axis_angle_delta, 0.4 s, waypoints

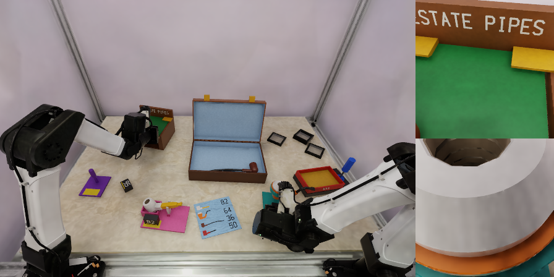R 188 -216 20, 78 -12 -61, -14 -99 1, 59. L 511 258 102, 92 -5 -40, -6 -100 -1, 43. Camera -172 28 638, 76 -1 -65, -1 -100 1

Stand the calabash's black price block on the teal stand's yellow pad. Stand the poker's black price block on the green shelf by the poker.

right position: 0.0 0.2 0.2; rotation: 0.88 0.12 0.46 1.1; gripper: 6.0
left position: -0.2 -0.4 -0.4; rotation: -0.46 -0.29 0.84 1.5; gripper: 0.0
